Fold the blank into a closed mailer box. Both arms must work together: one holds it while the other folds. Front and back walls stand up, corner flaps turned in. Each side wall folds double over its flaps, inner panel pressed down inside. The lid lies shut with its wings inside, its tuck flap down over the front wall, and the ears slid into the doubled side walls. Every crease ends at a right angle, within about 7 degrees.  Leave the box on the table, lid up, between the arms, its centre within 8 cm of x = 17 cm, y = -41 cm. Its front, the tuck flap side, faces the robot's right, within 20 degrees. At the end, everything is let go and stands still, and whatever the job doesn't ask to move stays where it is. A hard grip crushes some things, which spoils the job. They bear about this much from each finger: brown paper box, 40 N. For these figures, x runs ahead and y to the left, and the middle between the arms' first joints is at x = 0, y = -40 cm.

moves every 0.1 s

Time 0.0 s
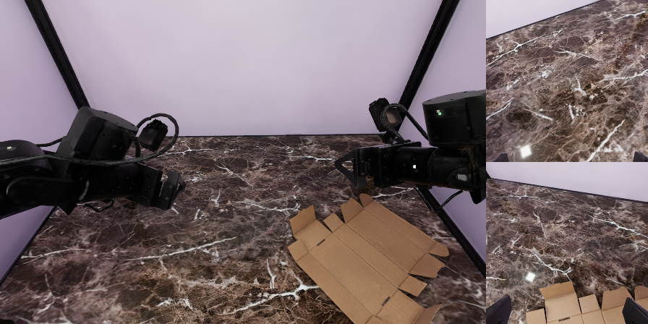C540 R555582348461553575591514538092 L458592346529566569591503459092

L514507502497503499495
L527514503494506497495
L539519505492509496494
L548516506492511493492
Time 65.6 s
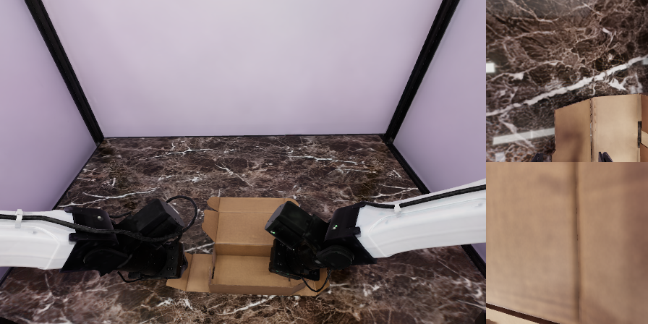C540 R519643323470590531593535490000 L462639322522592533598479494039

R499509501 L521494501501498499492
R499509501 L511491505502497498492
R499509501 L506492505502497498492
R499509501 L504495503502497499492
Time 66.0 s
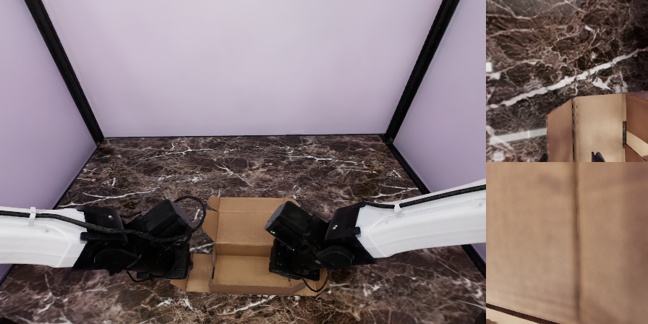C540 R519643323470590531593535490000 L465639322523592533597478494028

R499509501 L503495503502497500492
R499509501 L503495503502498500492
R499509501 L503495502502498500492
R499509501 L502497501501499500492
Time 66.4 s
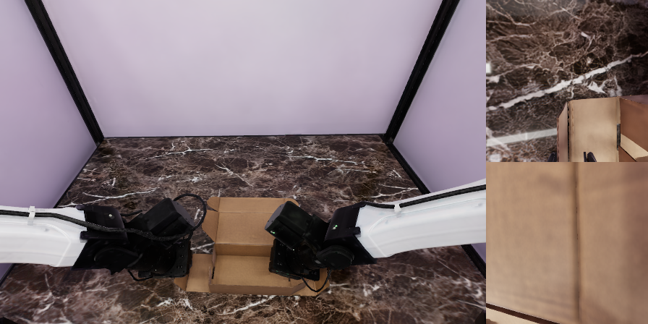C540 R519643323470590531593535490000 L466638322524591535597477495016

R499509501 L500500500501499501492
R499509501 L499501500500500501494
R499509501 L499501499500500501495
R499509501 L499501499499500501495
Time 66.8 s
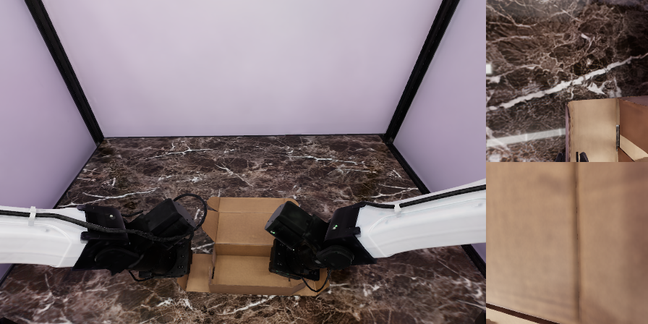C540 R519643323470590531593535490000 L466638323522591535597478496005

R499509501 L499501499500500500495
R499509501
R499509501 L503499499
R499509501 L503499499
R499509501 L503499499
R499509501 L503496499
R499509501 L503493499
R499509501 L506486499
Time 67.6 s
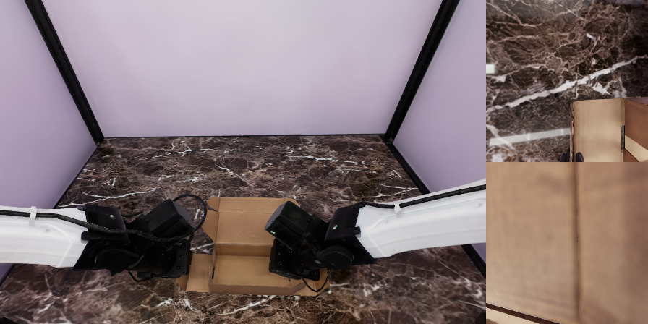C540 R519643323470590531593535490000 L465638323521591536598479496001

R499509501 L508479499
R499509501 L512473499
R499509501 L516470499
R499509501 L520471499500501497500
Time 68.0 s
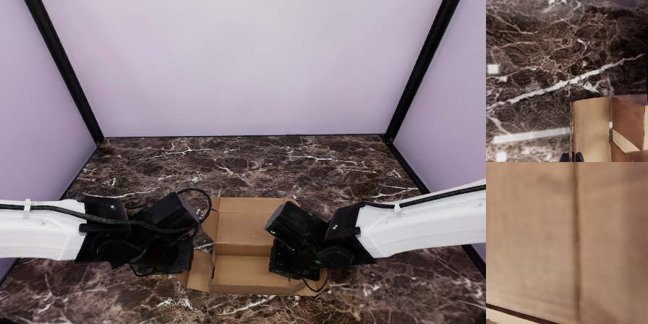C540 R519643323470590531593535490000 L467632322519591535598481496001

R499509501 L524473499500501496500
R499509501 L524480499500500497500
R499509501 L520488499
R499509501 L513496499
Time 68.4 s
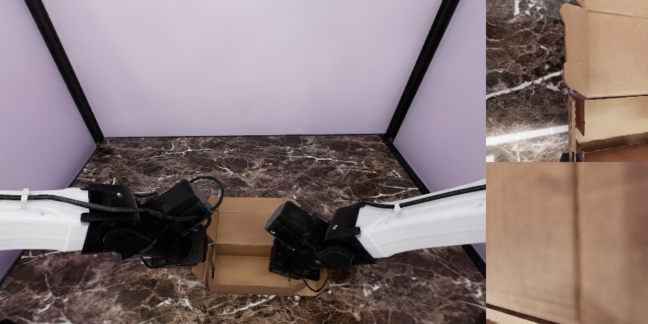C540 R519643323470590531593535490000 L476625322526590536597474495001

R499509501 L509499499499500504500
R499509501 L504501499499500504500
R499509501 L502501500499500503500
R499509501 L502502499
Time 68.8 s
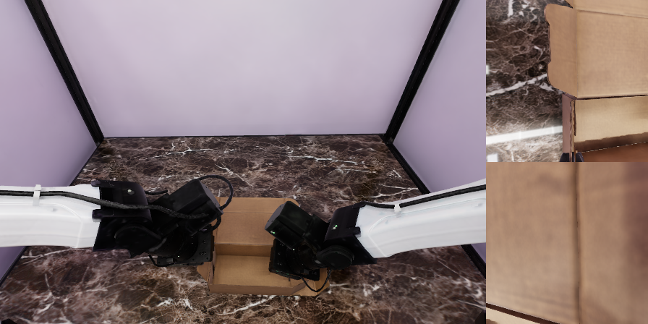C540 R519643323470590531593535490000 L478624322523591535597477495001

R499509501 L502502500
R499509501 L502501500500500501520
R499509501 L502501500500500501520
R499509501 L501501500500500501516
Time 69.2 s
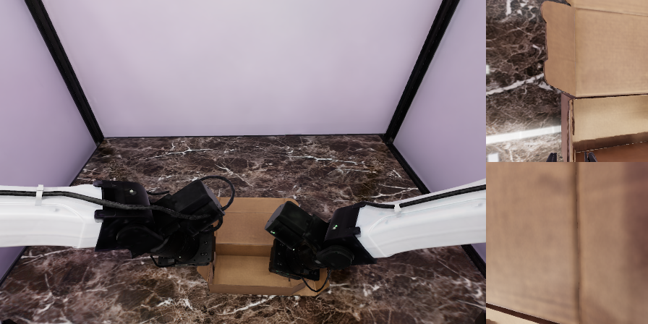C540 R519643323470590531593535490000 L479625322523591535597477495019

R499509501
R499509501
R499509501
R499509501 L506500500500500496500
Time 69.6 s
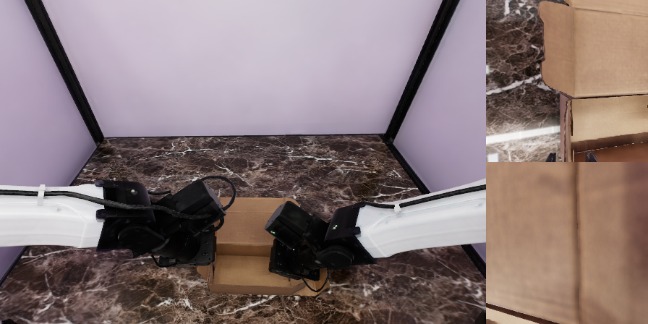C540 R519643323470590531593535490000 L479625322523591535597477495020

R499509501 L513500500499500493500
R499509501 L521500500499500487500
R499509501 L526501498499500483500
R499509501 L527504497498500484500
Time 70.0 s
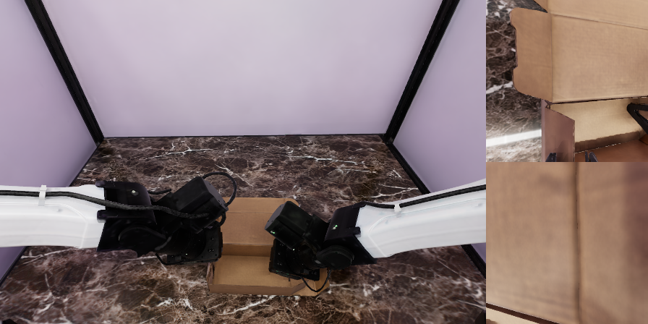C540 R519643323470590531593535490000 L485623323533587536594467496020

R499509501 L525509495498501487500
R499509501 L520509495498501491500
R499509501 L516510495498501495500
R499509501 L508509495
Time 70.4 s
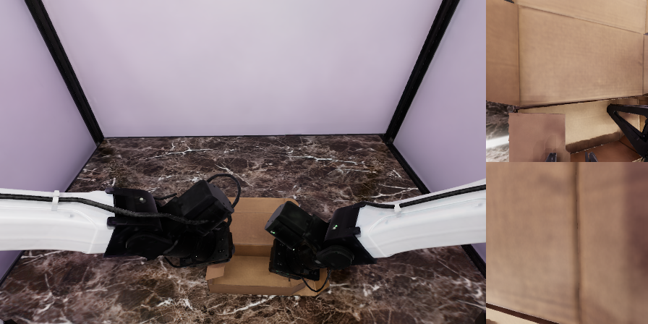C540 R519643323470590531593535490000 L491624322540585535591459496020

R499509501 L504508495
R499509501 L499492496
R499509501 L495479497
R499509501 L488476497500501502500
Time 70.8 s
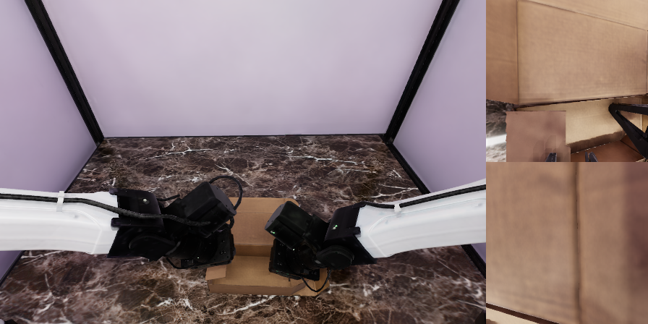C540 R519643323470590531593535490000 L491624322539585535591460497020

R499509501 L484476498500501504500
R499509501 L480480498500501506500
R499509501 L480490499500501507520
R499509501 L480497499501501508520
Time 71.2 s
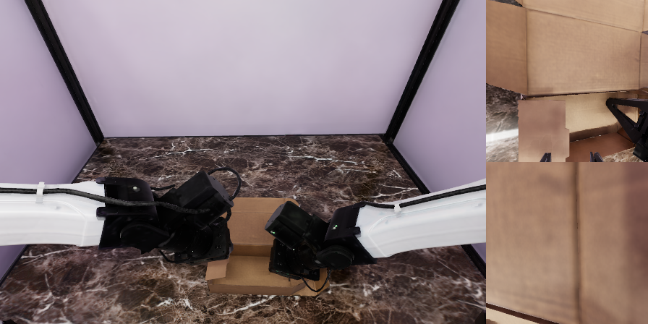C540 R519643323470590531593535490000 L489620321536587533593463497033

R499509501 L481500500501501507513
R499509501 L482499502502501506500
R499509501 L482499503503501506500
R499509501 L482499504503501506500
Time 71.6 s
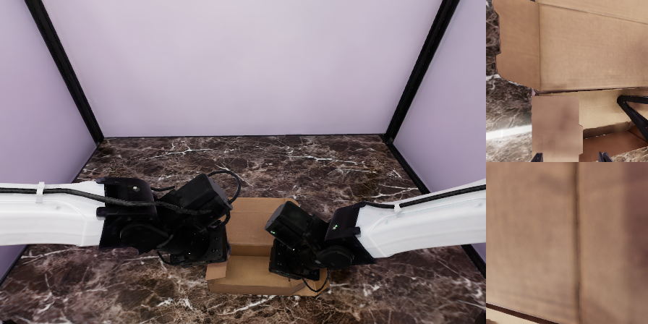C540 R519643323470590531593535490000 L486621320532589533594467496040

R499509501 L484498504503500505500
R499509501 L486498504502500504500
R499509501 L488497504502500503500
R499509501 L489496504502500502500
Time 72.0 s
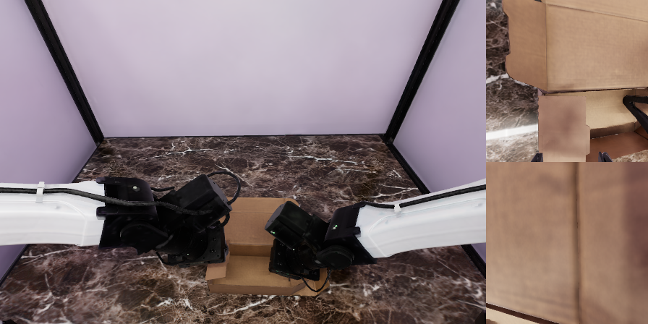C540 R519643323470590531593535490000 L485622320530590533595469496040

R499509501 L490496504
R499509501 L490496504
R499509501 L491496503
R499509501 L493498501
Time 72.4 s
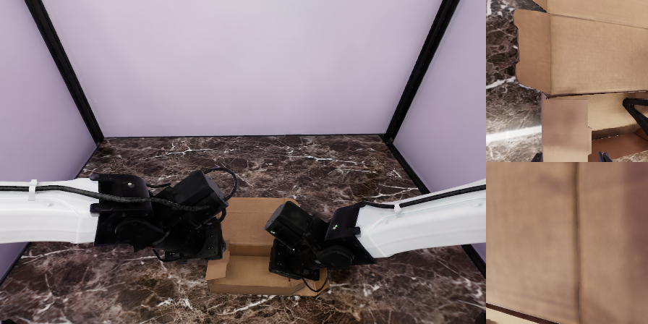C540 R519643323470590531593535490000 L484620322530589534595469496040

R499509501 L495502499
R499509501 L496505499
R499509501 L497506499
R499509501 L498505499
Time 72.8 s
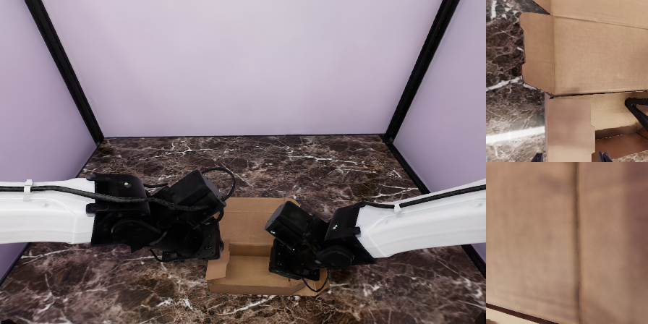C540 R519643323470590531593535490000 L483620322529589535595470495040

R499509501 L499503499
R499509501 L500502499
R499509501
R499509501
R499509501
R499509501 L499506500
R499509501 L498511500
